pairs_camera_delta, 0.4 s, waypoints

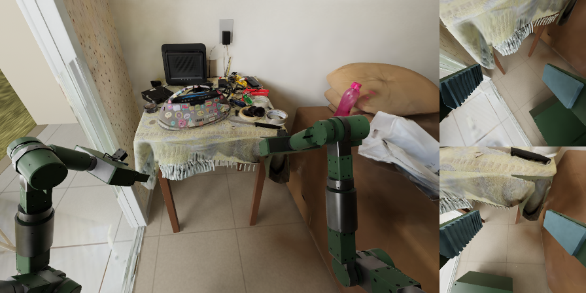R 188 14 713, -9 15 98, 99 -10 11, 86. L -262 78 639, 30 25 92, 86 34 -37, 86. Base. Head 0 40. Camera 509, 0 -77 -64

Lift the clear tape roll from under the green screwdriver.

R: position x=-113 y=-66 z=-8 rotation rx=+0.3 ry=-3.0 rz=-2.1 grip=-1 | L: position x=+67 y=-107 z=-67 rotation rx=-3.7 ry=+17.3 rz=+18.3 | base forward=+0 left=+0 turn_left=+0.0
